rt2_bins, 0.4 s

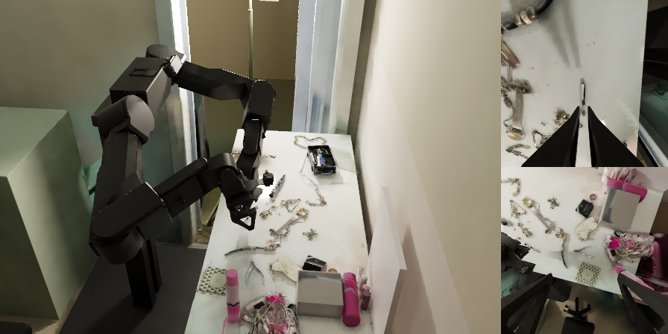R 358 -338 237, 32 9 -94, 25 -97 0, 99. L 327 -99 46, 0 -1 -100, -96 27 0, 12. Camera 455 -1309 1062, -8 82 -56, 100 9 0

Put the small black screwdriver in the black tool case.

0 128 128 128 128 128 128 2 132 127 113 128 129 123 177
